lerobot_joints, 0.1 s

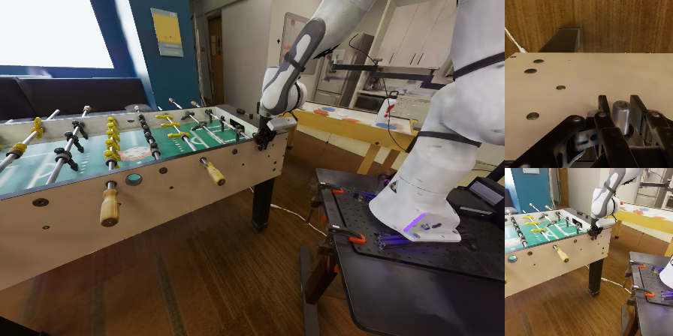R joints -18 22 -13 -132 7 160 7, 468 -300 67, 8 -9 -99, 71 70 -1, 26. Camera 415 423 415, 11 -83 -55, -98 -17 5
{"j1.pos": -17.7, "j2.pos": 22.3, "j3.pos": -13.5, "j4.pos": -132.0, "j5.pos": 7.4, "j6.pos": 160.0, "j7.pos": 7.1, "grip.pos": 30}

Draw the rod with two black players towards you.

{"j1.pos": -17.2, "j2.pos": 18.8, "j3.pos": -14.1, "j4.pos": -134.2, "j5.pos": 6.5, "j6.pos": 159.1, "j7.pos": 7.2, "grip.pos": 62}
